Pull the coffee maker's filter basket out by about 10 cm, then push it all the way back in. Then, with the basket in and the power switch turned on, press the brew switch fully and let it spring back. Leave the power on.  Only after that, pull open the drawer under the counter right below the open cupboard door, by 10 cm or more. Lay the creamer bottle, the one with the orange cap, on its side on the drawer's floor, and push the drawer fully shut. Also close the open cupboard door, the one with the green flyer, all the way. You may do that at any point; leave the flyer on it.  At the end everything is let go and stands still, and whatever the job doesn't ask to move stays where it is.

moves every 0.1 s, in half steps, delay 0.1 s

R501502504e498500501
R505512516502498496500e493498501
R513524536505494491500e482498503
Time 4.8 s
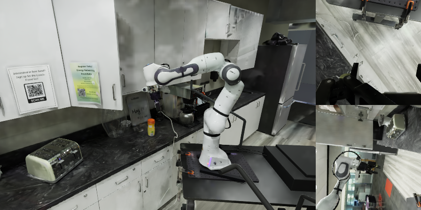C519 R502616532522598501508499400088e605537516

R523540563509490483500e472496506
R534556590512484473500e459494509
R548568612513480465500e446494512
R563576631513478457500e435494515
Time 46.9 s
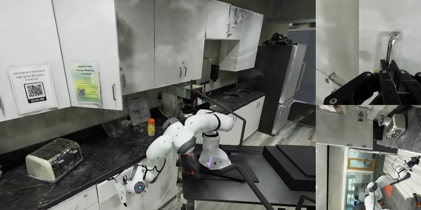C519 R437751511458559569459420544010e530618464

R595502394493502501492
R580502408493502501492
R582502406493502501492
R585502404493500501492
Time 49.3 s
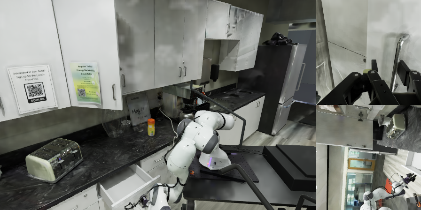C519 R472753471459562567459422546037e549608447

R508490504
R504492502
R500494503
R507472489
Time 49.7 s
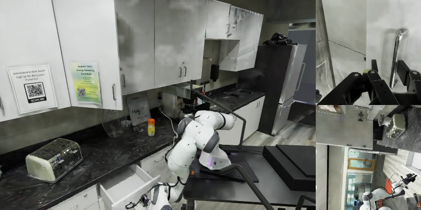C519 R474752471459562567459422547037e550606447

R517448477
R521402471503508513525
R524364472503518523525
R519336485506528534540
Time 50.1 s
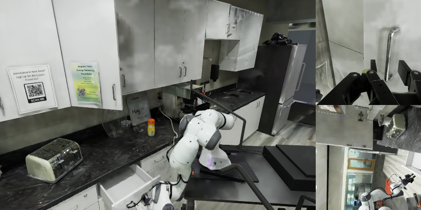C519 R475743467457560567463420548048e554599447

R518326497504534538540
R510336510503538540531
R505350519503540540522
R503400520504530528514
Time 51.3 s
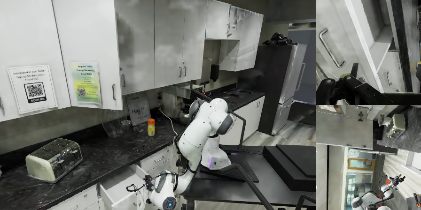C519 R477712469460548578498414551088e564582448

R494498495
R494500495
R496502498
R497504500
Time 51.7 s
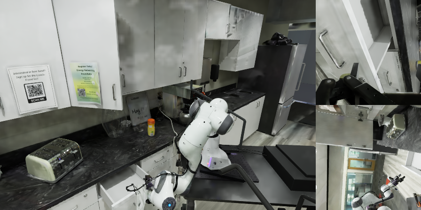C519 R477711468460548578499414551088e564582448

R497504502
R497504502
R492504509501502502500e496506498
R481502527499508508500e485506504
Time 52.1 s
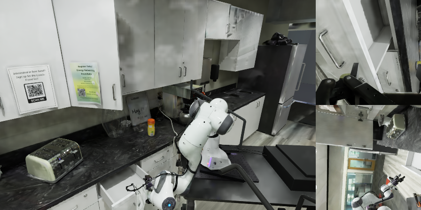C519 R477711468460547579498414551088e563582448

R461496558495516516500e470506510
R439492595491528527500e450506521
R420488635488538537500e430506534
R407486673487546548500e413506547
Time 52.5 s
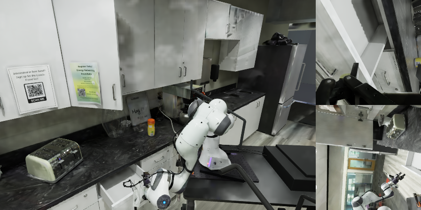C519 R470709479465544583511414551088e558583450

R402486707486550557500e400506560
R407484733486554564500e394508572
R421482758485558569500e394508582
R440480776489560574500e396508591
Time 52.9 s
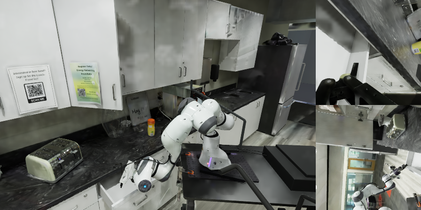C519 R457704514479539590548424544088e545584459

R462476787493560576500e400506600
R487474793499558577500e406506608
R496488700498538557500e437504579
R513488697501538557500e444504581
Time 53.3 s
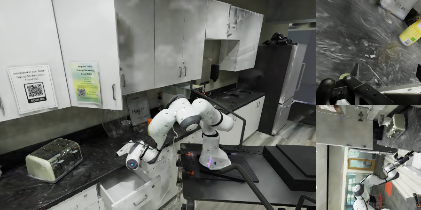C519 R455698559496533594581446523088e532585472

R530484699504540560500e451506584
R551476726510544565500e449506595
R568476741512544564500e450506605
R580480731511540560500e455504608
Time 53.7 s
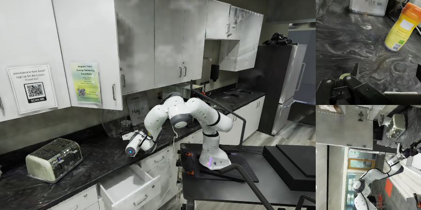C519 R462692591510528596595470499088e524586485

R581486700509536554500e466504600
R574490658508528547500e475502582
R557494613509520538500e483502563
R534502570506510528500e491502540
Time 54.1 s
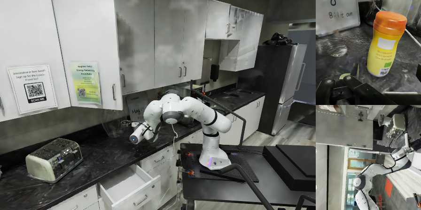C519 R476687620523525594597491479088e519586498

R512510531503502520500e494502522
R497514510501498514500
R491514502499496511500
R490514500497496510500
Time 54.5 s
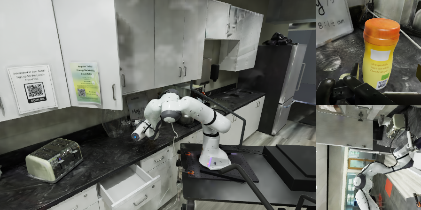C519 R478687624525524594597497475088e519586501

R493514501499496508500
R493516501499496508500
R496514501498496507500
R500512500
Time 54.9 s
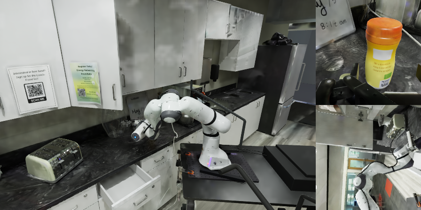C519 R477687624522524594597499477088e518587501

R503508500
R506506501
R506502501
R504500499
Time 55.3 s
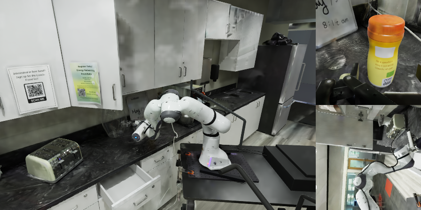C519 R477689624521525594597500478088e518587502

R503498498
R502498496
R502498496
R502498496
R503498498
R503496498
R503496498
R500496497
hold
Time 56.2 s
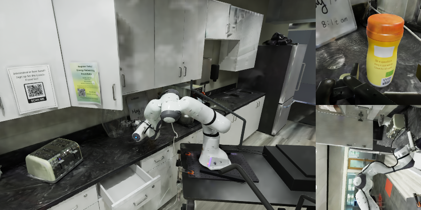C519 R477689624522526594597500478088e518587502

hold
hold
hold
hold
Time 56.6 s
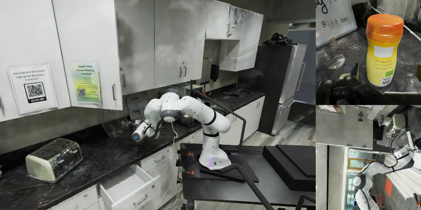C519 R477688624522526594597500477088e518586502

hold
R503502510
R505506519
R511510540
R514516557
R514522570
R513524579
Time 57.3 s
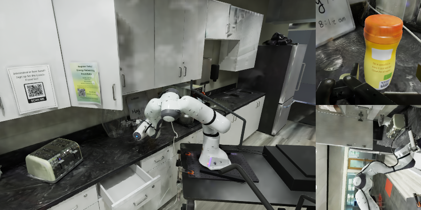C519 R481689628523527593597499477088e518587505

R507524581
R500524581506498501500
R495524575507496502500
R491522567507496502500
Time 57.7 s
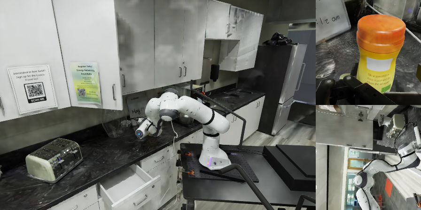C519 R484692638524529593597499475088e516589511

R491520560507494502500
R490518556508496501500
R490516553508496501500
R491518550507496502500
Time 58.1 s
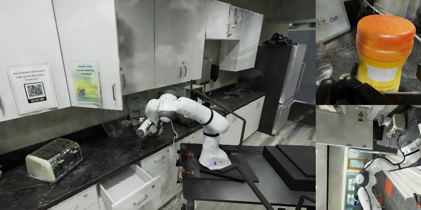C519 R485694644524528593597499475088e515592515

R491516540506496501500
R489512531506496501500
R488510524506496501500
R486508518506496501500
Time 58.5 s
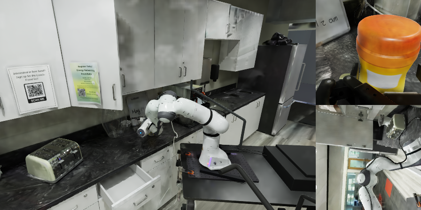C519 R486694647524528593597499475088e514594516

R486508518506496501460
R487508515506496501460
R491506512504496502460
R495504506503498500460
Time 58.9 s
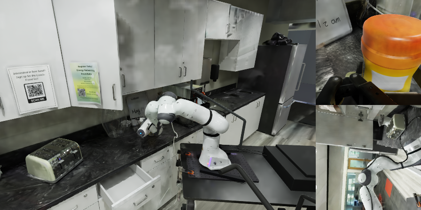C519 R484695649522526594597500477074e514596516

R498504501501500502460
R499504496500500500460
R499504496500500500460
R499504496
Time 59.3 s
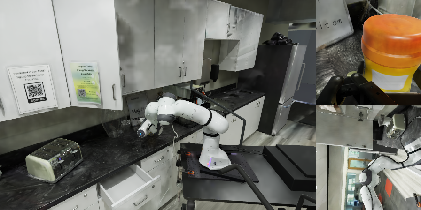C519 R484695650522525594597500477073e513597516

R501504494
R501504494
R499504496
R501492494
R501480494
R501452494
R501424494
R502426496
R510432497
R516446495
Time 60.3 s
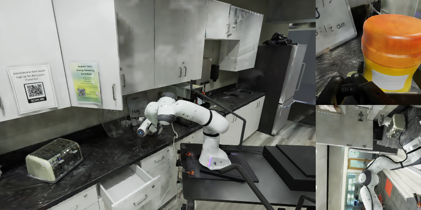C519 R482691649520525595598502479073e514597515

R520456497
R519460498
R516460498
R513462497
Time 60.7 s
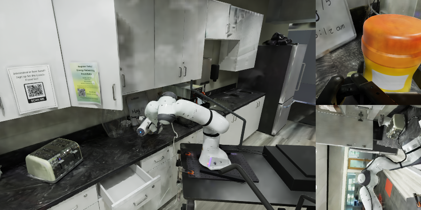C519 R484690650521525595598501478073e514594515

R506466495
R501476494
R496486495
R496496498
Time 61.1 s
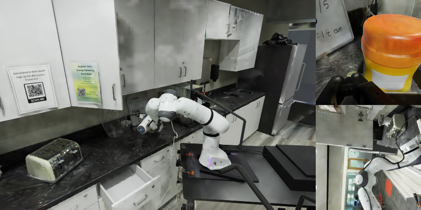C519 R484685649522527594597500478073e516591514

R498500501
R500504503
R500504503
R497504502
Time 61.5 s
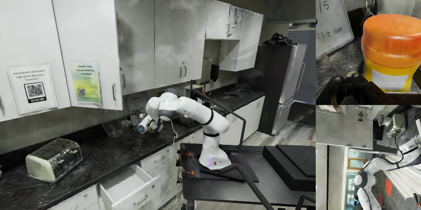C519 R485685649522526594597500477073e516589514

R497504502
R497504502
R495504504
R495502504
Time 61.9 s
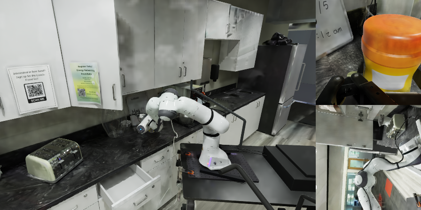C519 R485685648522526594597499477073e516590514

R496502505
R495502504
R495502504
R495500504
R498500504
hold
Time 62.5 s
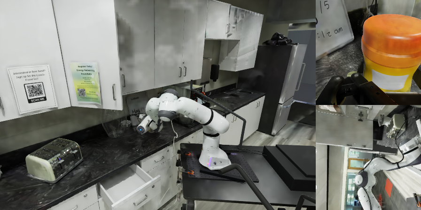C519 R484686649522525594597499478073e516590514

hold
hold
hold
R496500488498502504490
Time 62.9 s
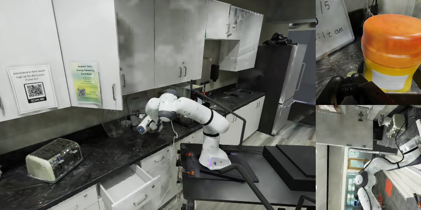C519 R484686649522525594597500478073e516591514

R491500472495504506490
R479502443492506509490
R472502415486508511490
R466500394484510512490
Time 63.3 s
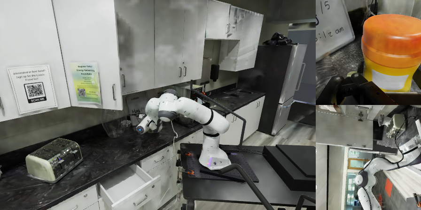C519 R482687645522527594597503476073e516590513

R469496385481510512490
R475494383477512510490
R482496382476512508490
R494496404478510504490
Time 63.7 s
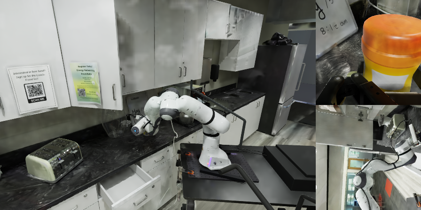C519 R474687631524534591595510471073e518585509

R495496405478508504490
R494498401476510506490
R491498393475510507490
R492498405478508504490
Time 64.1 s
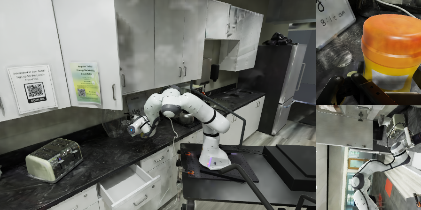C519 R470687620526541588593513466073e521580507

R490496402479506506490
R490496399479508506490
R487498391478508507490
R492496405481506505490
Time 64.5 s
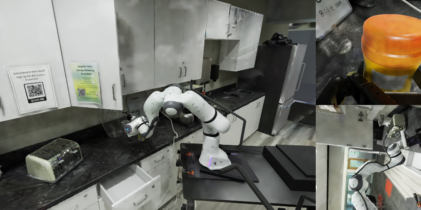C519 R467688608527548584591517461073e523577505

R487494404481506505490
R484496401479506506490
R481496393478508507490
R483494409481506505490
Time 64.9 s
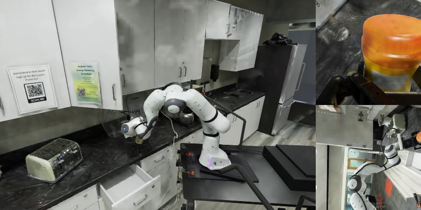C519 R463688596527555579588519457073e525574504

R481492406482506506490
R478494403482506506490
R475496396481506507490
R479494410485504507490
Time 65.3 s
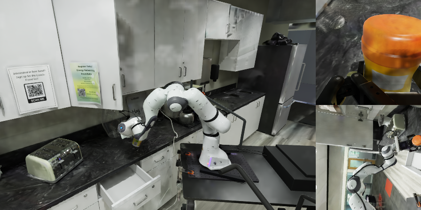C519 R459689585528561574586520452073e526572502

R479494407483506508490
R479494405483508508490
R475494396483510511490
R479492410485506509490
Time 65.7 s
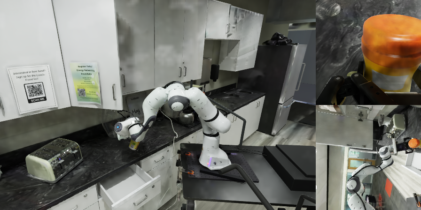C519 R455689573527567569583520448073e528571501

R479494407486508511490
R481494403484508512490
R479496395481510512490
R486494413485508509490
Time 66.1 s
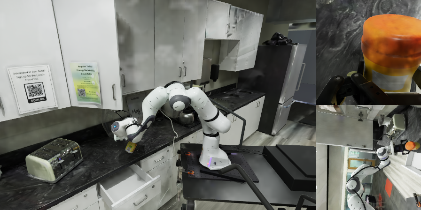C519 R451689562525572564580522444073e528570500

R489494407481510512490
R491496403479512516490
R496496410479512516490
R497498401475514520490
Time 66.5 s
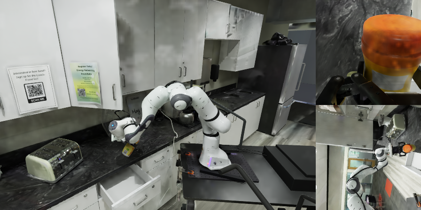C519 R448690551524578557575522438073e530569499

R501500393471516525490
R504502404473514524490
R510508401470514526490
R514516398466516528490
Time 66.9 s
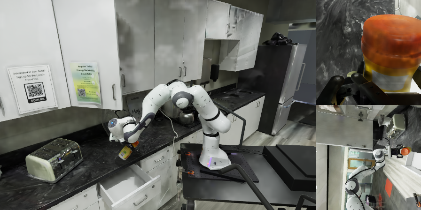C519 R446691539520586547567523429073e532566499

R516516409470514526490
R517526408470516526490
R516534407469516529490
R516530419471514525490
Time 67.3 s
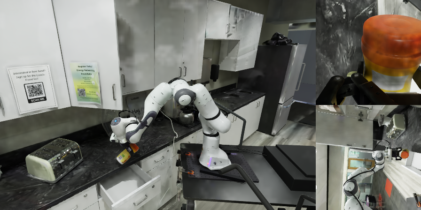C519 R446695527512593534558521421073e534564499

R518538418470514526490
R516540417468516527490
R515532428473514524490
R517536427474516525490
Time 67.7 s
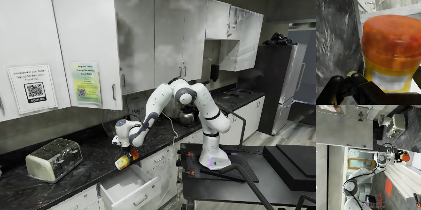C519 R446703517504598521550517415073e534563500

R513540422471516528490
R512536430474514525490
R512550437476514524490
R508562445477514523490
